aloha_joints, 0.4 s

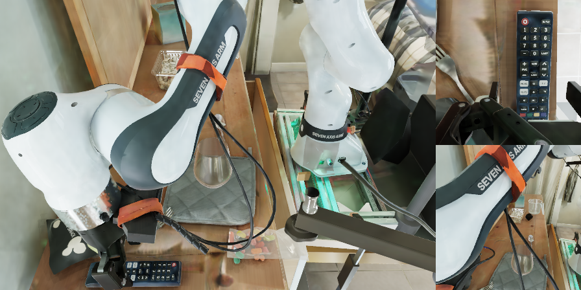R joints 27 28 17 -101 -2 119 44, 449 435 53, -16 -2 -99, -3 100 -1, 76. Camera 286 736 610, 1 -75 -67, -100 -2 0
[0.477, 0.489, 0.294, -1.754, -0.040, 2.083, 0.760, 0.86]

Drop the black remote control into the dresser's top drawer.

[0.491, 0.541, 0.286, -1.770, -0.058, 2.167, 0.773, 0.87]
